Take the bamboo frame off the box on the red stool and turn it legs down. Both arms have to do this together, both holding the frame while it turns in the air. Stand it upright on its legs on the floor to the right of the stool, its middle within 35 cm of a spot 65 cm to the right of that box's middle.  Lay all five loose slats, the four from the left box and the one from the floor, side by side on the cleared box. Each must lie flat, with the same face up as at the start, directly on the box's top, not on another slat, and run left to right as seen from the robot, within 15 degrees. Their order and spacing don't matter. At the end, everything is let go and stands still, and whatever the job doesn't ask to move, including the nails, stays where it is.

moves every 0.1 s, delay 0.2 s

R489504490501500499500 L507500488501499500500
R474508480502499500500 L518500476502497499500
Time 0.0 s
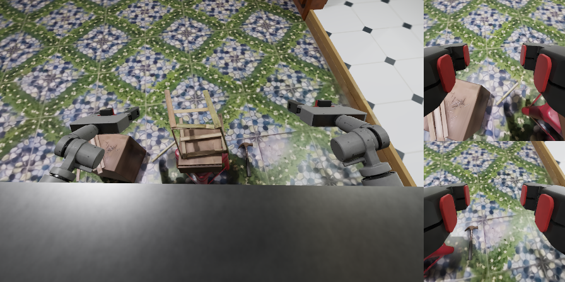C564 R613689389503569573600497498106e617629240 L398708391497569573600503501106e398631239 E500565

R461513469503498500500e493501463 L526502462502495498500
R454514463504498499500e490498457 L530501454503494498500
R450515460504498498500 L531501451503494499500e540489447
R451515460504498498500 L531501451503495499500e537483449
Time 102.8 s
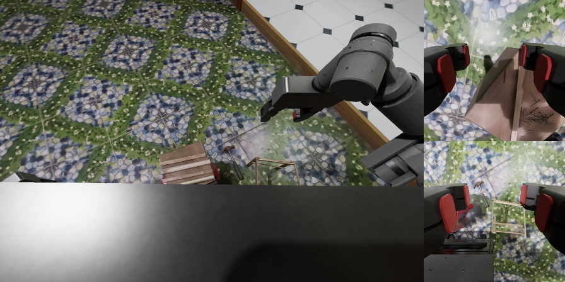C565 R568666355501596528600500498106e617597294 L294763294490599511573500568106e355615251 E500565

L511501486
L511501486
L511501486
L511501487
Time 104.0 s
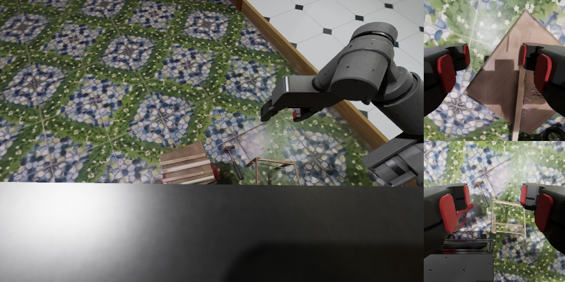C565 R568666355501596528600500499106e617597295 L305760283490599511573500568106e367624231 E500565

L527479481499500499500
L541484472498501498500
L547489466497501498500
L550495463498501498500
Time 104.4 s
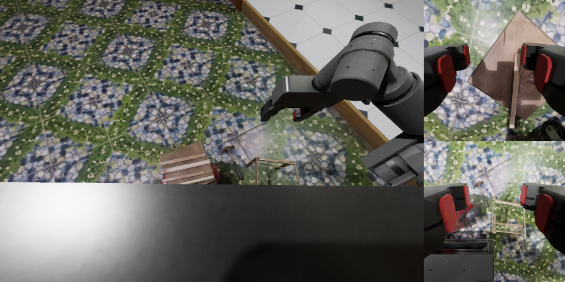C565 R568666355501596528600500499106e617597295 L314751278491599510574500567106e374625221 E500565

L552498463498501498500
L553499462497501498500
L552499464498502498500
L552499464498502498500e540489468
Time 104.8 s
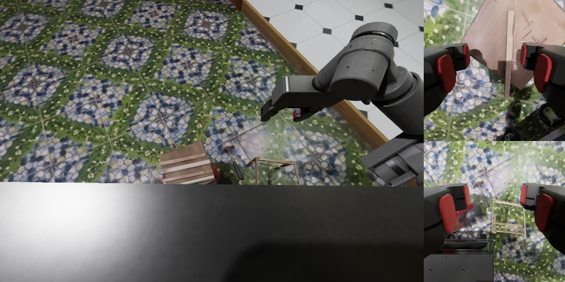C565 R568666355501596528600500499106e617597295 L335749263494600507575500566106e391625208 E500565

L552499464
L546507468498500499500
L541514471e527486478
L522516485e506491483
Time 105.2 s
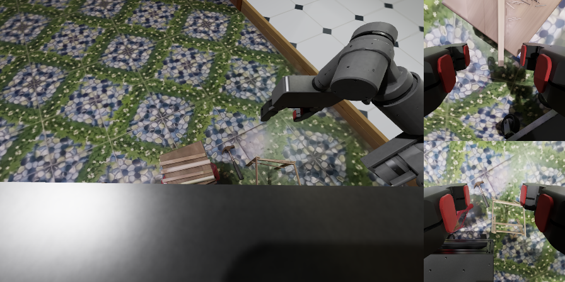C565 R568666355501596528600500499106e617597295 L356750249496600505576500565106e405621197 E500565

L505516493
L497513500
L499510501
L500506501e490499494
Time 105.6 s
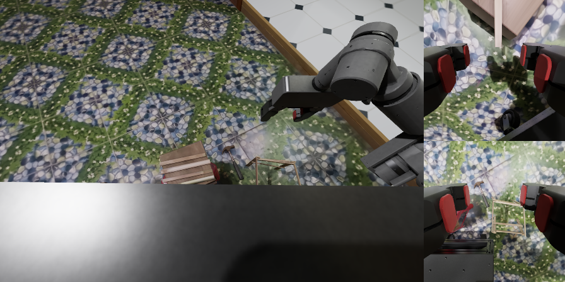C565 R568666355501596528600500499106e617597295 L362756245497600504576500565106e408618193 E500565

Le490498493
L498500499
hold
hold
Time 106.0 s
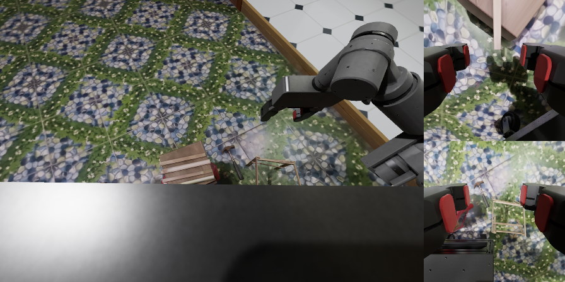C565 R568666355501596528600500499106e617597295 L362758245497600504576500565106e406618192 E500565

hold
hold
L501505501500500500479
L501510502500499500479
L501510501500498500490
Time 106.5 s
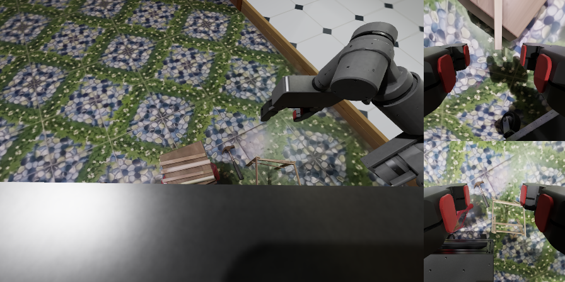C565 R568666355501596528600500499106e617597295 L362758245496600504576500565071e406619193 E500565

L501509503500498500475e489500498
L500513502500499500492e485500497
L499516500500500500485
L500515499500500500492
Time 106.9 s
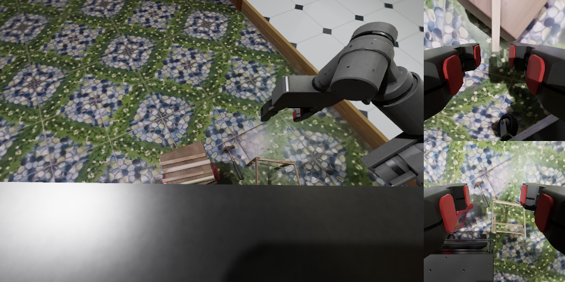C565 R568666355501596528600500499106e617597295 L362763247496600505575500566053e404619194 E500565

L500512501500500500506
L499508502e490500498
L499505501500500501495e489499496
L499503499
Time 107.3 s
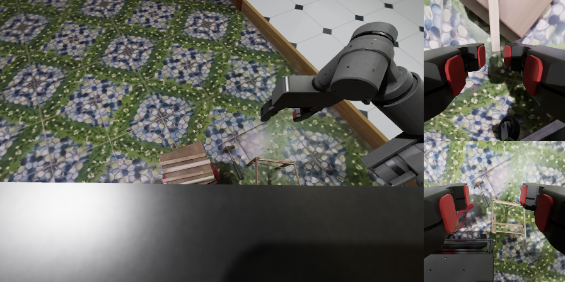C565 R568666355501596528600500499106e617597295 L362768247496600504575500567027e401620194 E500565

L500502499500500500487
L500502500500500500476
L500502500500500500490
L500500499500500500492e492498496
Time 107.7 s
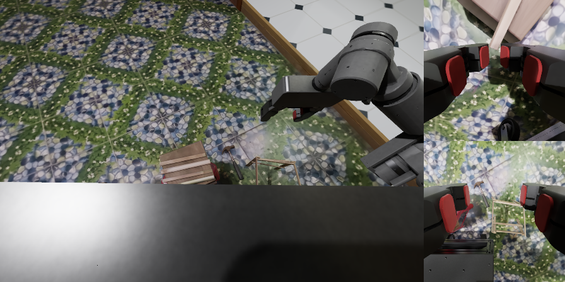C565 R568666355501596528600500499106e617597295 L362769246496600504575501567018e398620194 E500565

L500499499500500500486e491497495
hold
L499499500
L500497500
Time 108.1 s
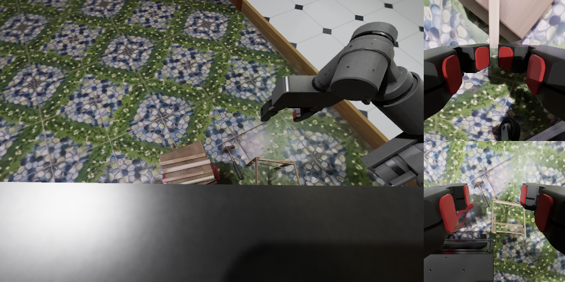C565 R568666355501596528600500499106e617597295 L362769246496600504575501567002e397619193 E500565

L500495500
L500491499
L500487499e495495491
L500483499e494493489
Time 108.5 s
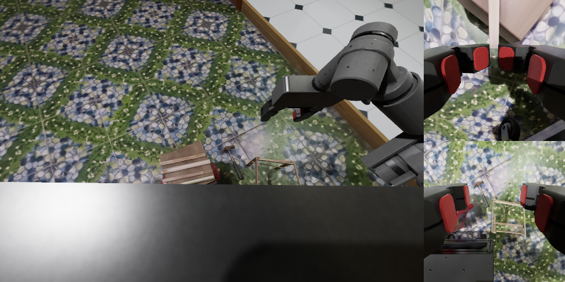C565 R568666355501596528600500499106e617597295 L361766246495600504575501566002e396618191 E500565

L499480498
L500488499
L501498498
hold
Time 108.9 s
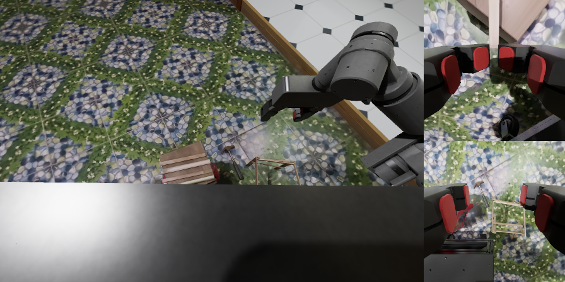C565 R568666355501596528600500499106e617597295 L361759247495600504575501566002e395616189 E500565

hold
hold
hold
L504486506500503500498
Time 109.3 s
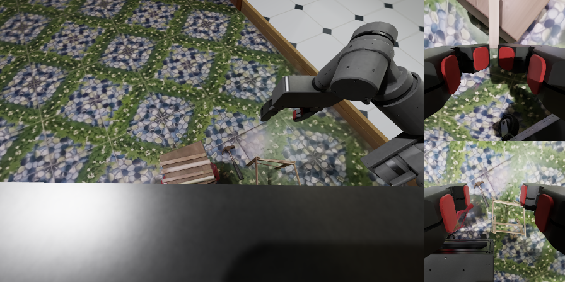C565 R568666355501596528600500499106e617597295 L361760246495600504575501566002e395616188 E500565

L508473512500506500498
L514460520500511500498
L518452525500514500498
L522455532500517500498
L526460539500519500498
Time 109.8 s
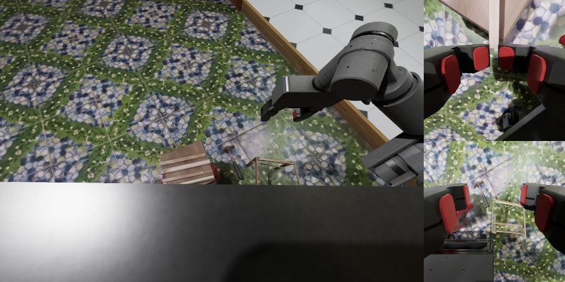C565 R568666355501596528600500499106e617596294 L367744253496600504584501554002e402616192 E500565

L534469546500520499498
L533478551501522499498
R500502500 L528484551501524500498e485509519
R500505499 L527488548500524500498e475514519
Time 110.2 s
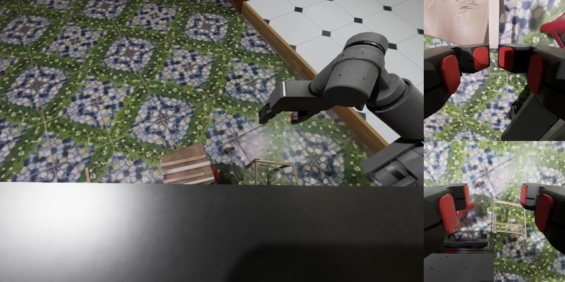C564 R568668355500596528600500498106e618597293 L380736272499600506596500526002e422622211 E500565

R500506500 L527490547500524500498
R500504500 L527491546500524500498
L526492544500524500498e467512528
L525493542500524501498e461510529
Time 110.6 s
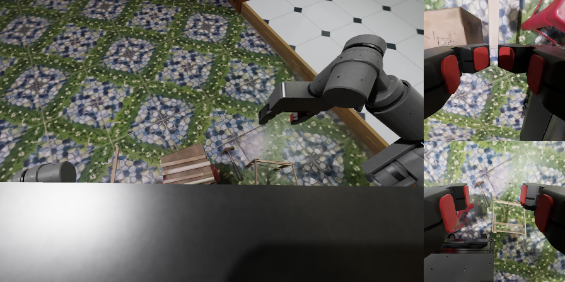C564 R568670354500596528600500498106e618598292 L392732292501600506600500492002e414627221 E500565

L524495537500524501498
L526495537501524500498
L525496535501524500498
L524497533500524500498e478499537
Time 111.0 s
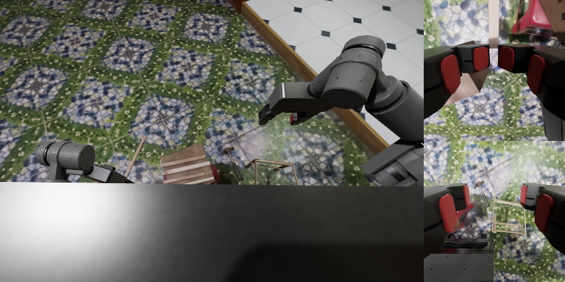C564 R568670354500596528600500498106e618598292 L403730308502600506591501458002e403630234 E500565

L524498531500524500498e477497537
L522499529500524500498
L524500527500524500498
L524499528501524500498
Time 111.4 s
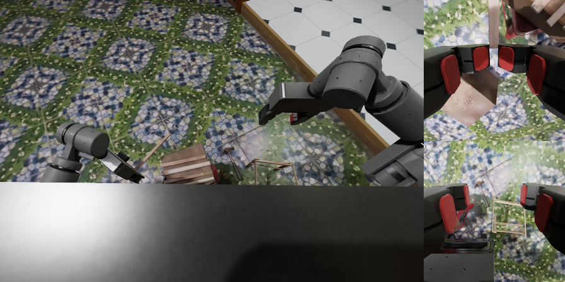C564 R568670354500596528600500498106e618598292 L413730320503600504570501429002e397630248 E500565

L524499527501523500498
L523500528500523500498
L524506529500523500498
L525511530501523500498
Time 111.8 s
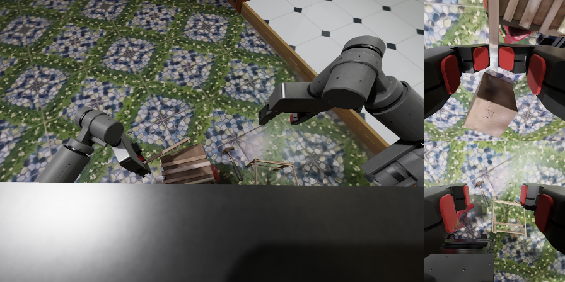C564 R568670354500596528600500498106e618598292 L423730331504600503542501409002e397626262 E500565

L518520522500515499498
L512525516500507499498e503489520
L506518507
L502509503
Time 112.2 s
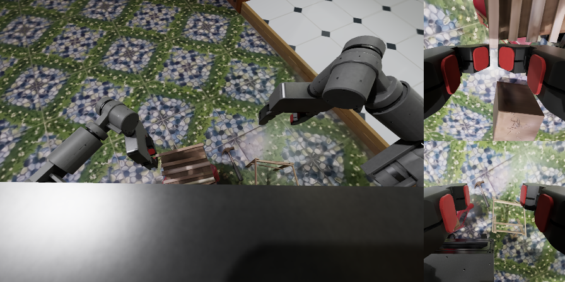C564 R568670354500596528600500498106e618598292 L431738341506600502520501402002e398622274 E500565

L500503500
hold
hold
hold
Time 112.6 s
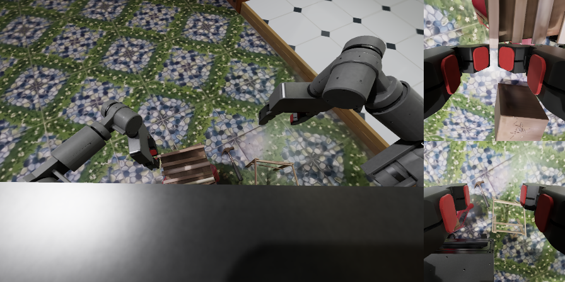C564 R568670354500596528600500498106e618598292 L431741341505600502520501402002e399621275 E500565

L500500499500500502498
L501500497499500503498
L502500497499500503498
L500500498500500503498
hold
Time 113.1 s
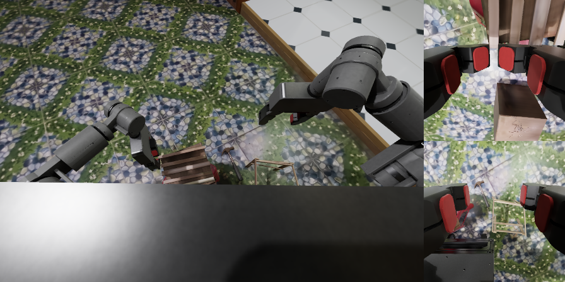C564 R568670354500596528600500498106e618598292 L432741339503600501520500402002e400621276 E500565

L500500500500500502498
L500497500500499501518e496497506
L500494500500500500518e493497505
L498493500500500501537
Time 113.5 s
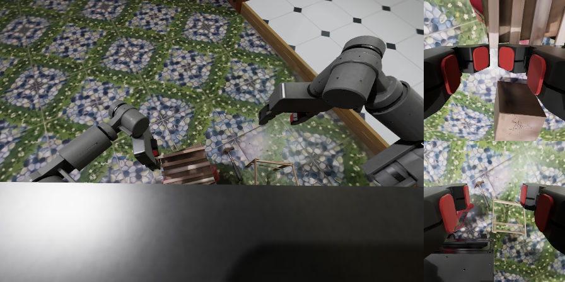C564 R568670354500596528600500498106e618598292 L432741339501600501520501402002e401620277 E500565

L499492499500500501515
L500490500500500500525
L500488500500500500521
L499486500500500501530
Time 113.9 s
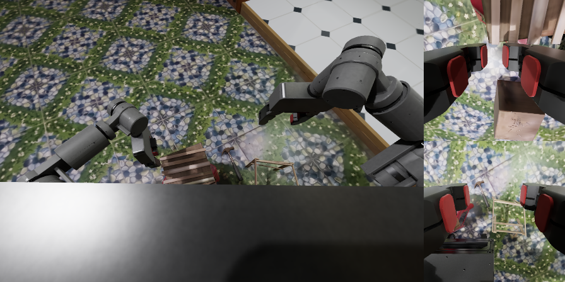C564 R568670354500596528600500498106e618598292 L432737340501600501520501402057e399620277 E500565

L499484500500500501526
L485485488499496500529e483504492
L471487476498493499519e471509480
L460498467498491498506
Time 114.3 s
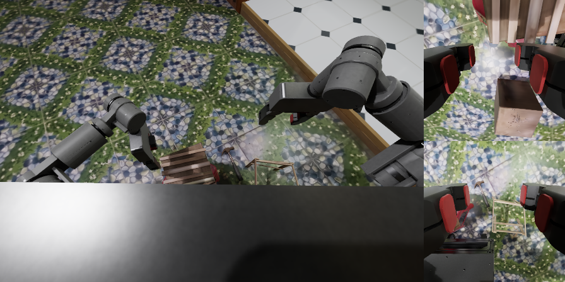C564 R568670354500596528600500498106e618598292 L431730339502600502521501402100e395621274 E500565

L455509461497489498500
L454515460497489498500
L456517462497489498500
L456519462497488498500
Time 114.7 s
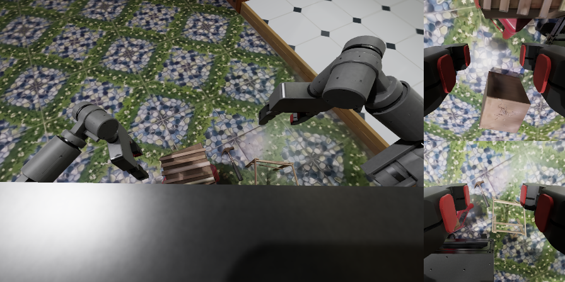C564 R568670354500596528600500498106e618598292 L412732325505600498536497407105e383624262 E500565

L457519462498488498500
L459521463498489498500
L461523464497490498500
L465525469498492498500
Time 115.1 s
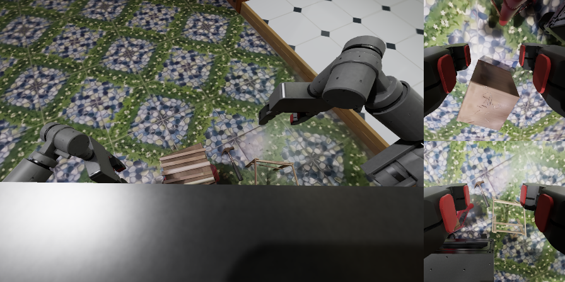C564 R568670354500596528600500498106e618598292 L394740310509600497550493414106e372625247 E500565

L468528471498493499500
L475529476498494499500
L479529480499496499500
L490523490
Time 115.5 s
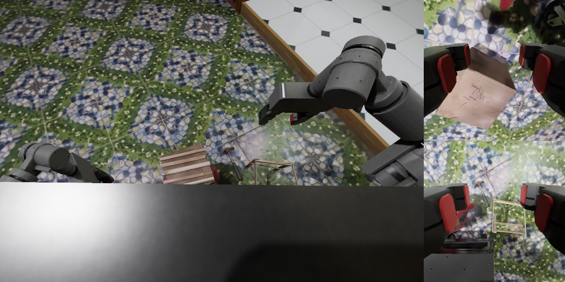C564 R568670354500596528600500498106e618598292 L381751299512599495559489420106e367624238 E500565

L497517496
L500509499
L501503499
L501500499
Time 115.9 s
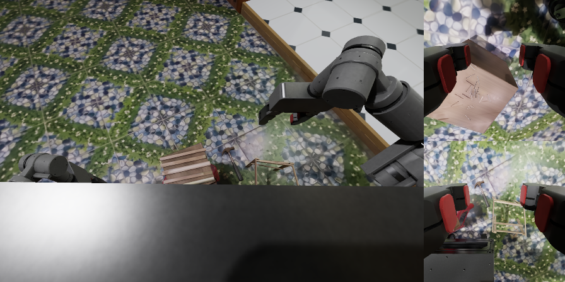C564 R568670354500596528600500498106e618598292 L377758296512599495560489421106e366623236 E500565

hold
L500501498
L500501498
hold
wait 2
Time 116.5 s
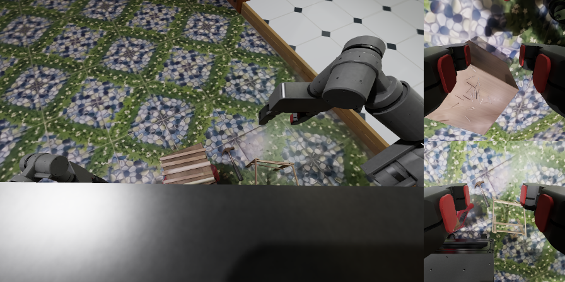C564 R568670354500596528600500498106e618598292 L378758296512599495560489421106e367624237 E500565

hold
L498501499500501500500
L497501499500502500500
L497501499500503500500
L497501500500504500500
L497502500500504500500
L497502500500503500500
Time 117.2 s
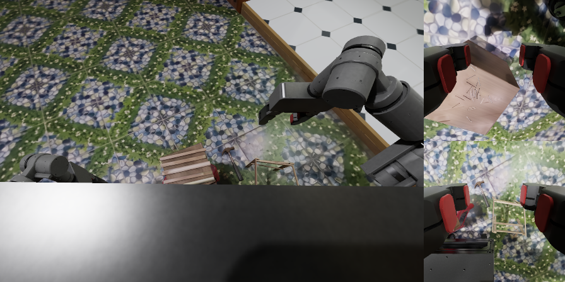C564 R568670354500596528600500498106e618598292 L377759296512599494556489418106e366623237 E500565

L498501500
L497501500500502500500
L497501500500503500500
L496501499500504500500
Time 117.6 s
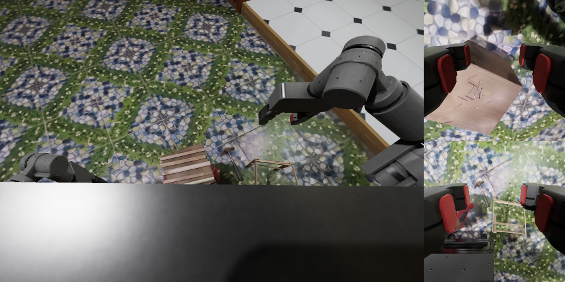C564 R568670354500596528600500498106e618598292 L376760295512599494554489416106e365623238 E500565

L497501499500504500500
L496502499500503500500
L497502500500503500500
L497501500500503500500
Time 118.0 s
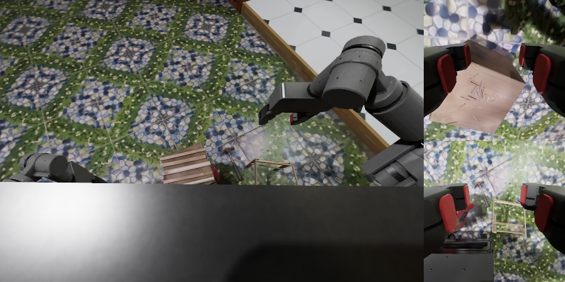C564 R568670354500596528600500498106e618598292 L374760295511599493549488414106e364622239 E500565

L497501500500503500500
L496502500500503500500
L496502499500504500500
L497501499500504500500
